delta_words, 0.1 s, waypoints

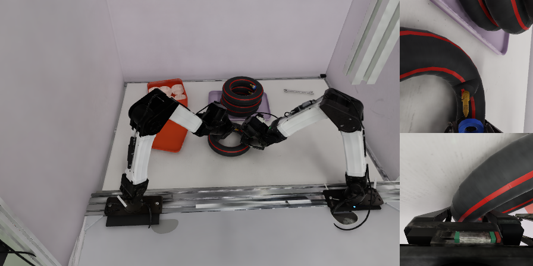R 210 913 874, -17 70 69, -93 -34 12, 45. L 138 864 888, 60 59 54, 62 -77 16, 19. Camera 939, 0 71 71, 100 0 0

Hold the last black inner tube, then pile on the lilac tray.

R right 0 tipnear 1 tipright 1 close 12 L right 1 down 2 ccw 2 close 4
